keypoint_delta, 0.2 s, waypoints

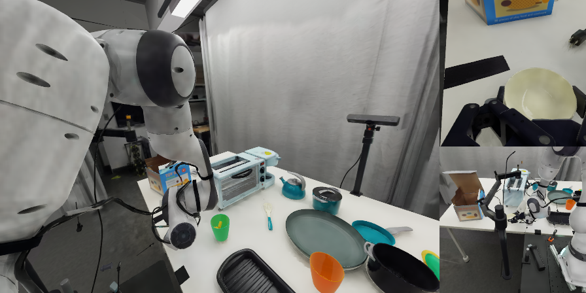R -225 510 602, -28 49 83, 95 0 32, 82. Camera 538, -3 29 96, 100 9 0

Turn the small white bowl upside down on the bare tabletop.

R501497502537500510460500486
